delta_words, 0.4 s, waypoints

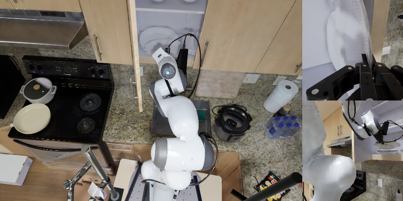R 94 872 932, 6 54 84, -3 84 -54, 6. Camera 1637, 0 82 58, 100 0 0

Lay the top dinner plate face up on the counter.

R right 5 down 43 near 174 tipaway 8 cw 10 tipright 1 close 6
